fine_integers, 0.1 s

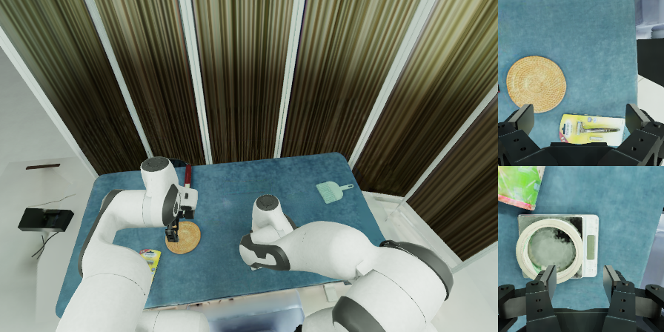R 314 -50 134, 0 -1 -100, -96 -27 0, 45. L 323 252 298, -3 0 -100, -100 1 3, 85. Camera -128 33 1139, 66 -3 -75, -4 -100 1
31352,-4958,13430,25026,-18885,31,4467,32294,25245,29804,21931,-22200,-367,8495

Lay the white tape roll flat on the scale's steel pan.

31397,-4891,13252,25009,-18886,-33,4498,32289,25244,29800,21931,-22198,-369,8494
